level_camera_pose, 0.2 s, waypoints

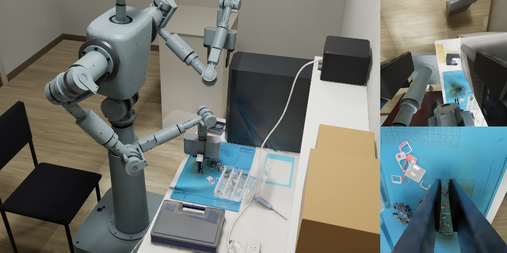R 50 1295 1550, -1 100 -1, -98 -1 22, 10. L 139 1003 2034, -3 100 -1, 93 3 -37, 88. Camera 1315, 0 56 83, 100 0 0
R512824638499600499402499522010 L535751758497600499593503463088

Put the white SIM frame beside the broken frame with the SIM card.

R516814633499600499402500522005
